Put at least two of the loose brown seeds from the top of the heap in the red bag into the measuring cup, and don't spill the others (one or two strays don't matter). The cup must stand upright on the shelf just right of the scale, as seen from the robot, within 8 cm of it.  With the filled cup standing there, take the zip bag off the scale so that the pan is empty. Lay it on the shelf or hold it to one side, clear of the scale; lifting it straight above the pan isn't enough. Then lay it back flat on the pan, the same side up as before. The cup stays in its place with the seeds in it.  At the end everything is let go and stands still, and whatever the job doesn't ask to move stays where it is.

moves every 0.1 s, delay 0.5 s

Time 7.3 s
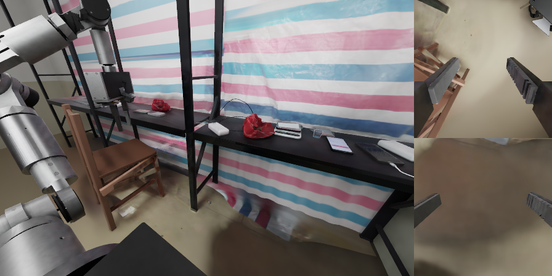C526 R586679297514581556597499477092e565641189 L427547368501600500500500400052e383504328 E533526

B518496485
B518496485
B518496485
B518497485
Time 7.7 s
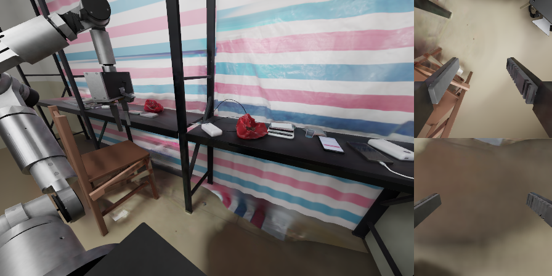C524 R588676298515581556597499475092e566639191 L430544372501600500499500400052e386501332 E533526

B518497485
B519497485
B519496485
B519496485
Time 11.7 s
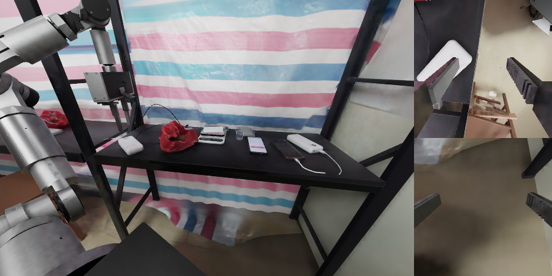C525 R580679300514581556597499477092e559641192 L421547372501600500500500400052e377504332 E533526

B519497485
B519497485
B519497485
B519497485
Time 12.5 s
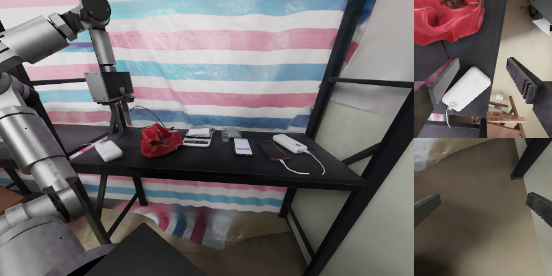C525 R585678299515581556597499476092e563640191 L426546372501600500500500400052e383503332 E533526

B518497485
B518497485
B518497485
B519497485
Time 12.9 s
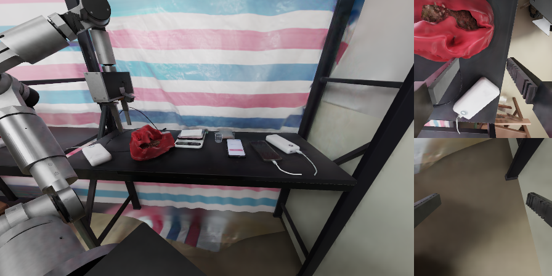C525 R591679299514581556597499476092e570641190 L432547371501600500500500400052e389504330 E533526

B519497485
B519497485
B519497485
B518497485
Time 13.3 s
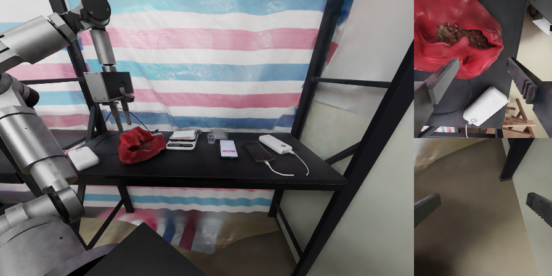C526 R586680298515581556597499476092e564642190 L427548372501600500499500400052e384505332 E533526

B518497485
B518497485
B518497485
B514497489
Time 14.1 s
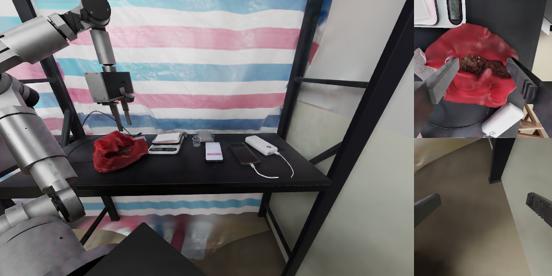C526 R586681298513581556598499478092e567643189 L426549367501600500502500400052e383506326 E533526

hold
L494506500e493506501
L480522501499499500500e478521505
L469539501e465538508
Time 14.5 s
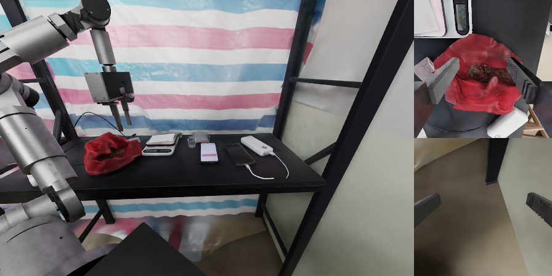C526 R584680299513581556598499478092e564643191 L424548369501600500502500400052e381506328 E533526

L470547500e462548510
L480544500501501499500e470546510
L491529500e483532507
L497510501e494512503
hold
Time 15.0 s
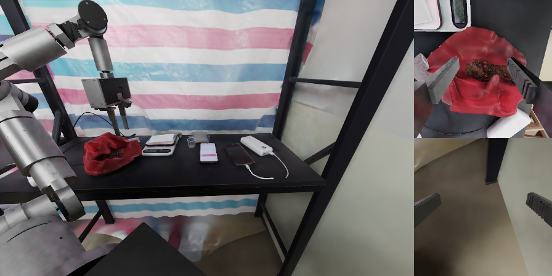C526 R584680299513581556598499478092e564643191 L418555369500600499502499400052e376511329 E533526

hold
hold
hold
L500501501500502500495
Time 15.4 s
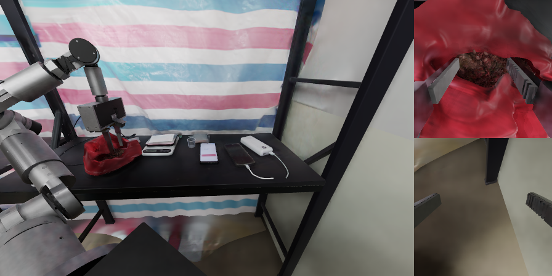C526 R584680299513581556598499478092e564643191 L411571368501600499502499400052e364527332 E533526

L499502503500503500495
L498502504500502500489
L498501504500503500489
L498501504500503500489
L499502504500503501489
L499502503500503501489
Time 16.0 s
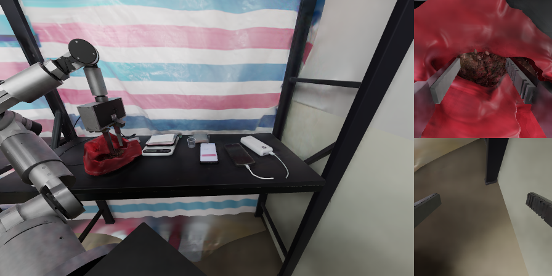C526 R584680299513581556598499478092e564643191 L411571369501600500500500400049e364528333 E533526

L498502503500503500489
L498501504500503500489
L499501504500503500491
L499502504500503500495
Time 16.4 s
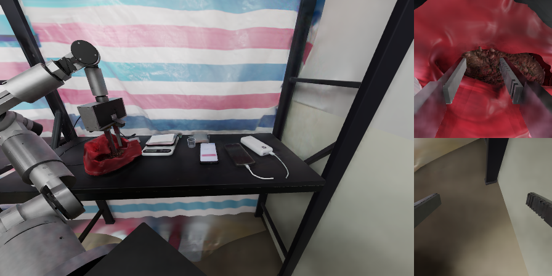C526 R584680299513581556598499478092e564643191 L410571371500600500497500400035e364528333 E533526

L498502504500503500500
L498502504500503500500
L499501503500503500500
L499502502
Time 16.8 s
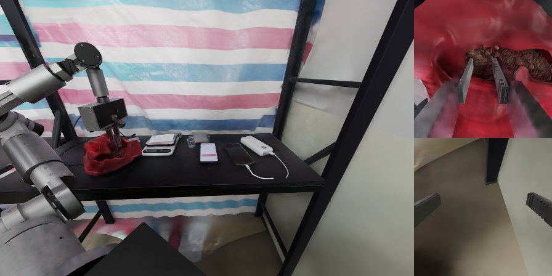C526 R584680299513581556598499478092e564643191 L409572372500600500493500400020e365528334 E533526

L498504501
L498505501
L499504501
L499502501
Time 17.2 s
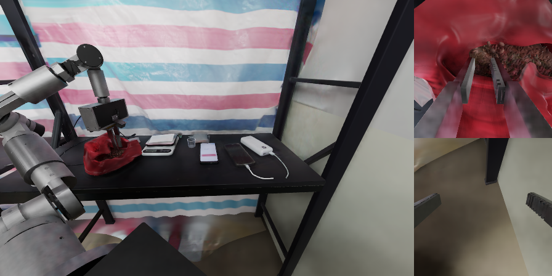C526 R584680299513581556598499478092e564643191 L408572374500600500489500401018e365529334 E533526

L499503501
L499504501
L498504501
L498504501
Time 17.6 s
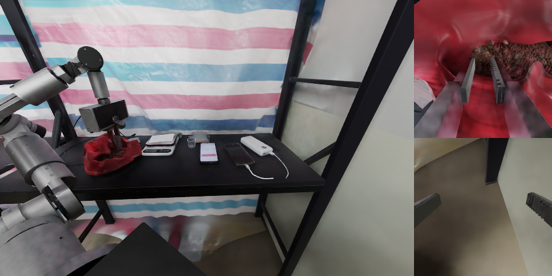C526 R584680299513581556598499478092e564643191 L408574374500600500488500401018e364530335 E533526

L499502500
L499502500
L498504501
L498504501
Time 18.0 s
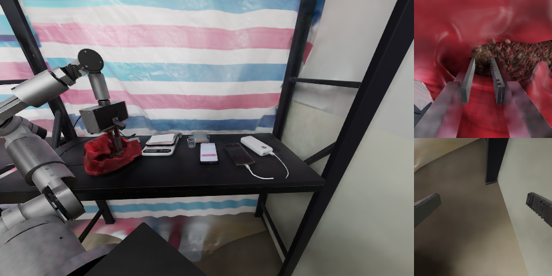C526 R584680299513581556598499478092e564643191 L407575375500600500488500401018e364532335 E533526

L499503501
L499504501
L500500500
L500500500
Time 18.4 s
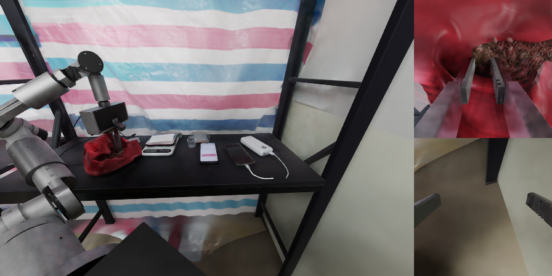C526 R584680299513581556598499478092e564643191 L407576375501600500488500401018e363533335 E533526

hold
hold
hold
L500500500500500500495
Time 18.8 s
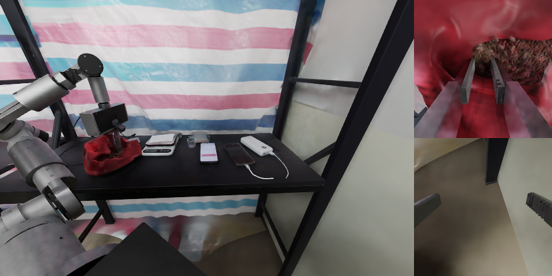C526 R584680299513581556598499478092e564643191 L406577375501600500488500401018e363535335 E533526

L500500500500500500495
L500500500500500500492
L500500500500500500492
L500500500500500500494
L500500500500500500495
L500500500500500500495
hold
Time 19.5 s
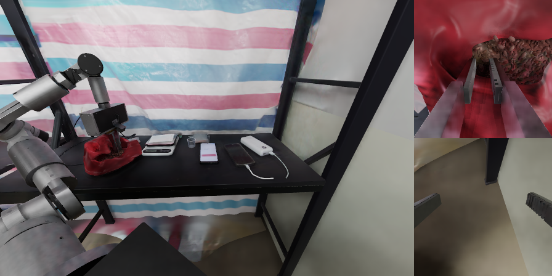C526 R584680299513581556598499478092e564643191 L406577375501600500488500401011e363535335 E533526

hold
L504491498500500500505
L508482496
L508481496
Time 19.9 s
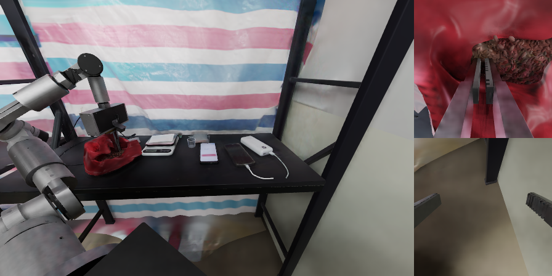C526 R584680299513581556598499478092e564643191 L406577375501600500488500401005e363533335 E533526

L507483497
L504490498
L501498500
hold
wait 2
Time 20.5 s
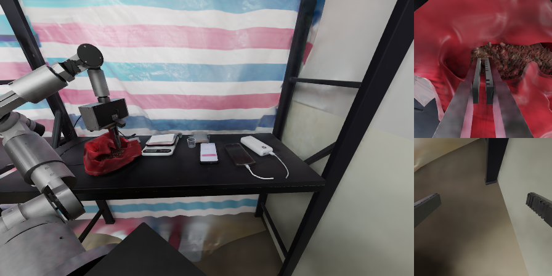C526 R584680299513581556598499478092e564643191 L409571374500600500488500401005e365528334 E533526

L503498501e502497500
L512494507501497500500e510487501
L524490514501494500500e520476502
L537488520502493499500e532469504
L551489526503493499500e543466507
L564492529504494499500e555467511
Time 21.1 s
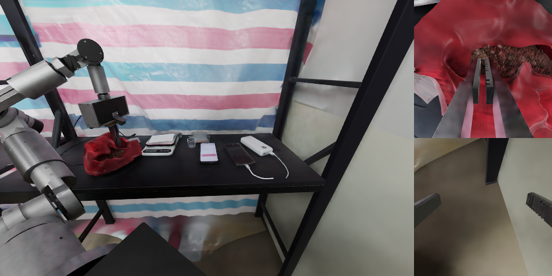C526 R584680299513581556598499478092e564643191 L410570374500600500488500401005e367524333 E533526

L575498529505496499500e562474513
L582505526504498499500e567481514
L582512520503500498500e565490513
L575515513503501497500e557496510
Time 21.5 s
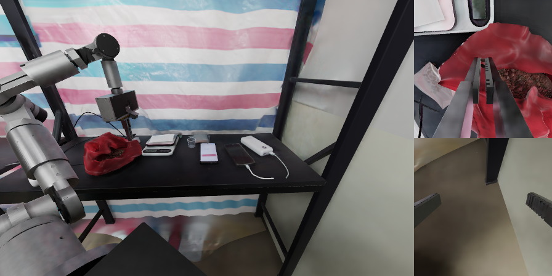C526 R584680299513581556598499478092e564643191 L423565381501600503496503400005e378515335 E533526

L559515507502501498500e543501507
L535511503e527503505
L513505501e510501502
L502501500
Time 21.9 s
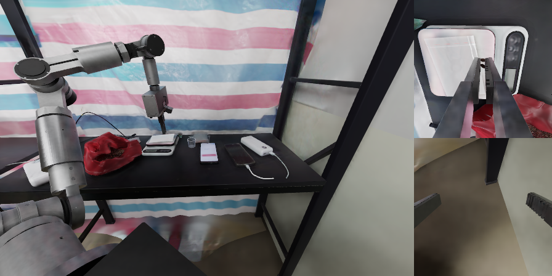C526 R584680299513581556598499478092e564643190 L460565394505599510502510401005e405505340 E533526

hold
hold
hold
L503504503
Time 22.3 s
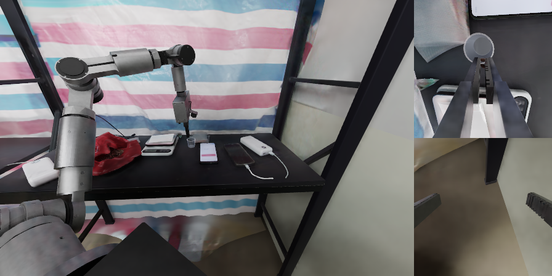C526 R584680299513581556598499478092e564643191 L477569396507599512501512401005e420504343 E533526

L506508507
L506508506
L503507503
L501507501
L500504500500500499514
L500501500500500499506
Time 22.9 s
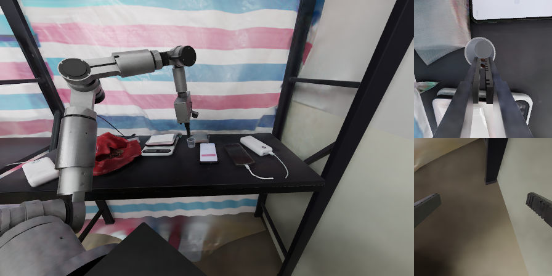C526 R584680299513581556598499478092e564643191 L478570397507599512502512401005e421505343 E533526

hold
hold
hold
hold
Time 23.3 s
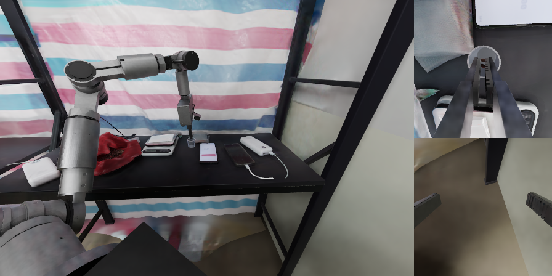C526 R584680299513581556598499478092e564643191 L480573398508599512501511401011e422506345 E533526

hold
L499494500
L498488500
L488479498500500500540
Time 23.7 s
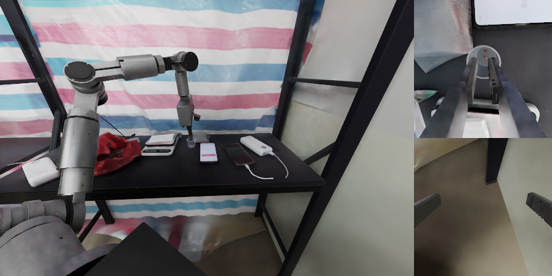C526 R584680299513581556598499478092e564643191 L480574398508599511502511401012e421506345 E533526

L479472496500500500540
L481476497500500500540
L484483498500500500540
L491491499500500500540
L498498499500500500530
L500500499500500500517
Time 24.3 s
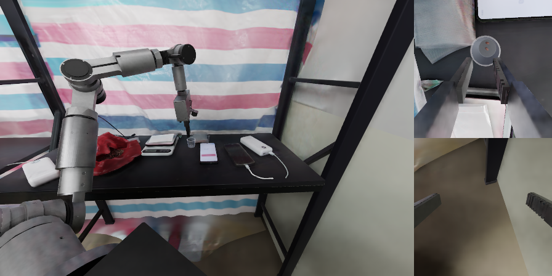C526 R584680299513581556598499478092e564643191 L476567398507599512502512401029e421505343 E533526

hold
hold
hold
L474510504497497502500e488505504
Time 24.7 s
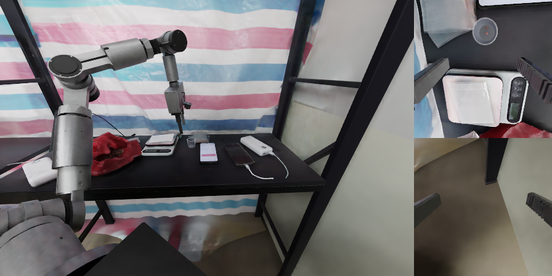C526 R584680299513581556598499478092e564643191 L471560397508599512502512401081e418503341 E533526

L428529506490492506500e465516511
L423533501488492506500e462519512
L463517499494496502500e481510505
L494503500
hold
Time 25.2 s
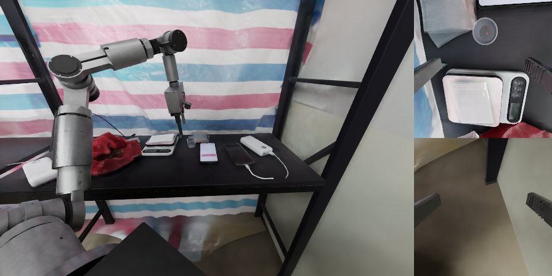C526 R584680299514581556598499478092e564643191 L469561397507599511503511401091e416504342 E533526

hold
hold
L501501501
L503502502
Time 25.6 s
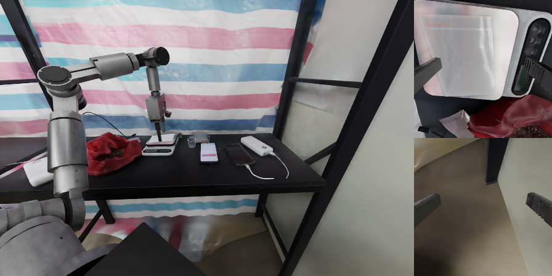C526 R584680299513581556598499478092e564643191 L446571398501600500511500401091e405508345 E533526

L503503501
L502502501
L502502501
L502503501
L502503502499499501500
L502503501
L501504500
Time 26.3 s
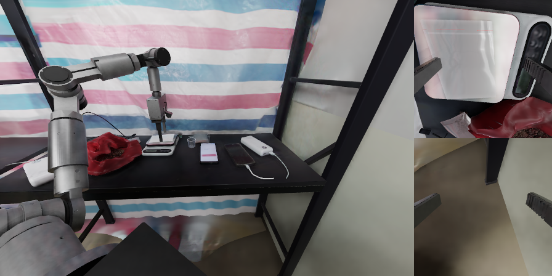C526 R584680299513581556598499478092e564643191 L447571398501600500511500401091e406508345 E533526

L500504500
L500504500
L500504500
L500504500
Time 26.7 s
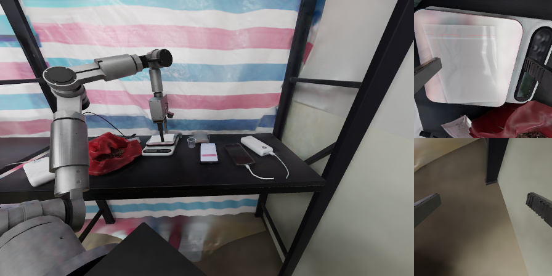C526 R584680299513581556598499478092e564643191 L448572399500600500511500401091e407509346 E533526

L500505500
L500504500
L500504500
L500504500
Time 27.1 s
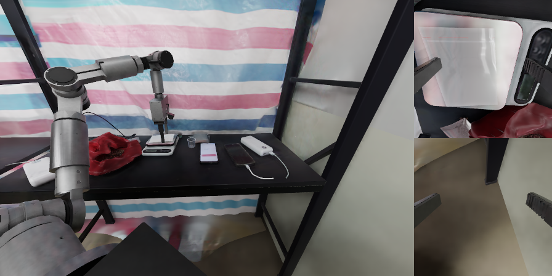C526 R584680299513581556598499478092e564643191 L449573399500600500511500401091e407509346 E533526

L499504500
L500500500
L500500500
L499502500
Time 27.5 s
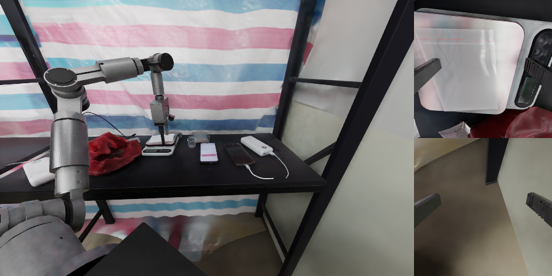C526 R584680299513581556598499478092e564643191 L449575399500600499511499401091e407509346 E533526

L500500500
L500499500
hold
hold
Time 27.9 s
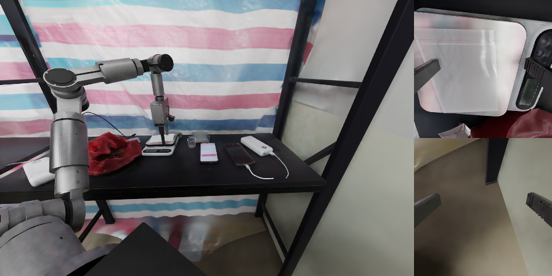C526 R584680299513581556598499478092e564643191 L449576399501600500511500401091e406510346 E533526

hold
L500500499
L500499500
L500499500500500500460
L500500500500500500460
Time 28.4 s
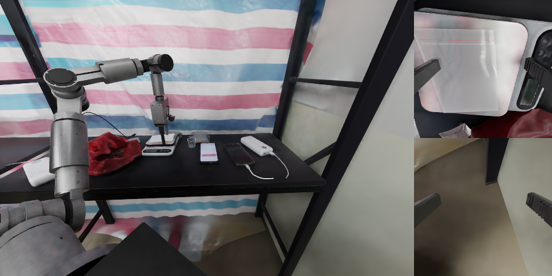C526 R584680299513581556598499478092e564643191 L449576399501600500511500401091e406510346 E533526

L500500500500500500460
L500499499500500500460
L500500500500500500460
L500500500500500500460
L500500500500500500463
L500500500500500500465
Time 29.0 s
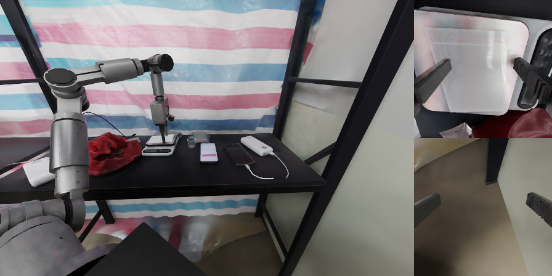C526 R584680299513581556598499478092e564643191 L449575399500600500511500401062e406510346 E533526

L500500500500500500465
L500500500500500500465
L500494500
L500488500
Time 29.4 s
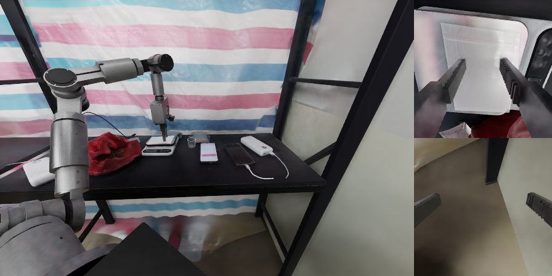C526 R584680299513581556598499478092e564643191 L449575399500600500511500401036e407509346 E533526

L500481500
L500476500
L501486500
L501497500
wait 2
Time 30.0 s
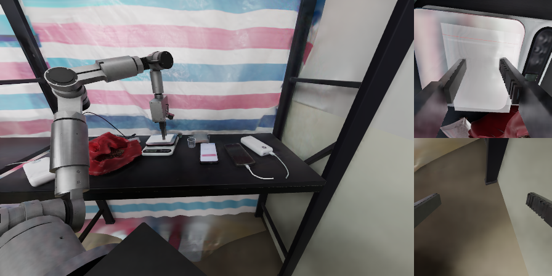C526 R584680299513581556598499478092e564643191 L448572399500600500512500401035e408509346 E533526

hold
L507499496e501498498
L526495485501501499490e506492494
L547492470502501498490e512486487
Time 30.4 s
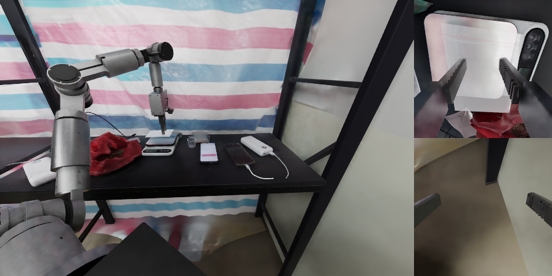C526 R584680299513581556598499478092e564643191 L448567399500600500512500401035e411507345 E533526

L558490455501501498490e517481482
L560493443e520480478
L554499437e519481476
L541503439500500501490e517483477
L527505449499499502490e515487481
L515505468e510493489
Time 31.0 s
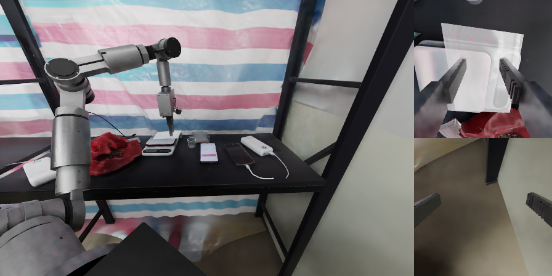C526 R584680299513581556598499478092e564643191 L463565389502600500511500401036e415503342 E533526

L505502489e505498496
hold
hold
hold
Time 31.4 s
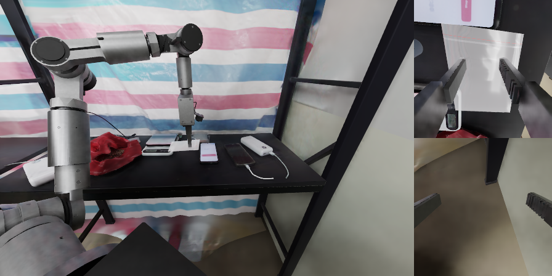C526 R584680299513581556598499478092e564643191 L483565364501600500511500401036e422496333 E533526

hold
hold
hold
hold
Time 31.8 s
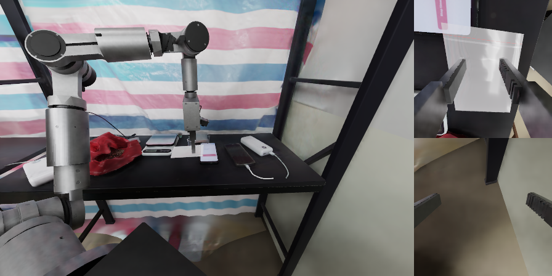C526 R584680299513581556598499478092e564643191 L486566358500600499511499401036e423495331 E533526

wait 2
L495499511501501500490e498502503
L479497539503503499490e486508512
L458498568506504498490e471516522
L437505583507504499490e462522526
L426512578505504501490e461525524
L430516560503503503490e467524520
L452513535501501503490e479516512
L481506512e492507504
L497501502
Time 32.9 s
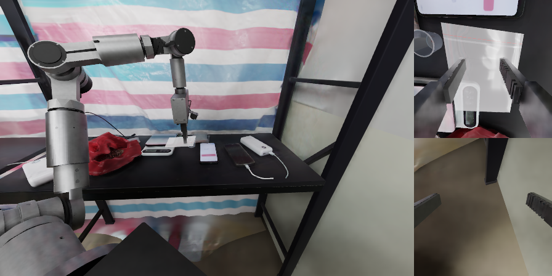C526 R584680299513581556598499478092e564643191 L473565379503600506506506400036e416499336 E533526

hold
hold
hold
L500506500
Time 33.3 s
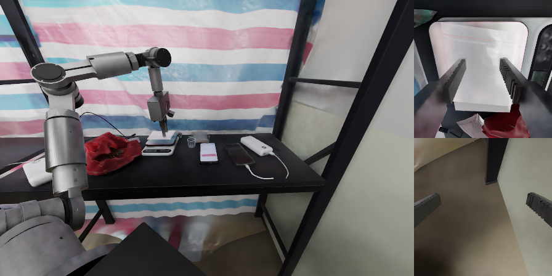C526 R584680299513581556598499478092e564643191 L449570401500599510502510401036e404507343 E533526

L500513500
L500511500
L500504500501500499514
L500501500501500499511
L500500500500500500507
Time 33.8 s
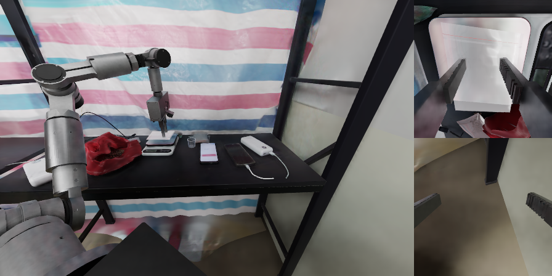C526 R584680299513581556598499478092e564643191 L448571401499599510502510401036e404508344 E533526

hold
hold
hold
L503487497
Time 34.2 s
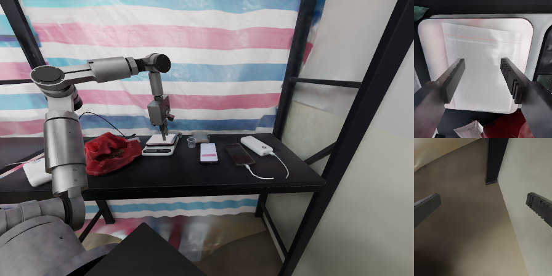C526 R584680299513581556598499478092e564643191 L449574401500599510501510401048e402509344 E533526

L505473495
L519469487
L531469479
L534469477
L534469477
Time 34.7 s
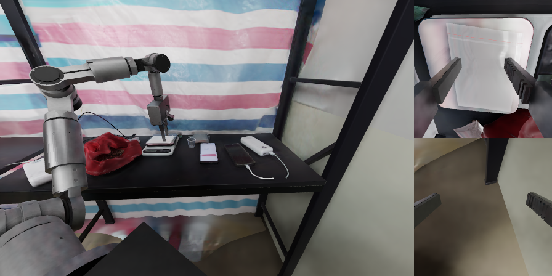C526 R584680299513581556598499478092e564643191 L449573401500599510502510401047e403508343 E533526

L526476482
L519483487
L510492494
L502499499
